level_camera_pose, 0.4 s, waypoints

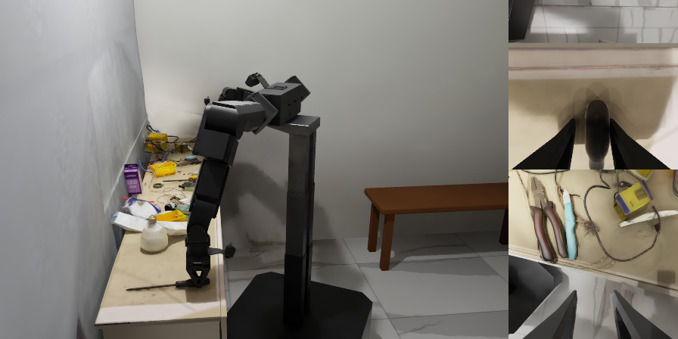R -203 623 2411, -43 89 -15, -32 0 95, 36. L -159 772 1176, 0 100 -8, 11 -8 -99, 36. Base. Camera 787, 0 34 94, 100 0 0
R449656853457589485468500595036 L460693544500600492511492401036 B500500500

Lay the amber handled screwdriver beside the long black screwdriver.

R449656853457589485467501595036
